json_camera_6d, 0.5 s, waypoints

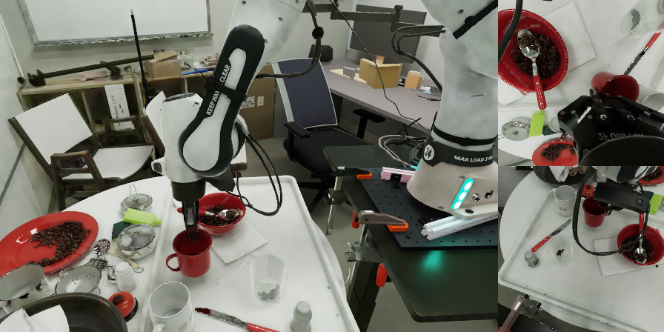R -138 173 736, 1 92 38, 17 38 -91, 7. Camera 626, 0 -86 -51
{"arm": {"position": [-0.138, 0.173, 0.736], "rotation": [0.985, -0.070, 0.156, 0.170, 0.376, -0.911], "gripper": 0.007}}

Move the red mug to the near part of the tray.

{"arm": {"position": [-0.097, 0.109, 0.719], "rotation": [0.985, -0.093, 0.147, 0.171, 0.371, -0.913], "gripper": 0.000}}
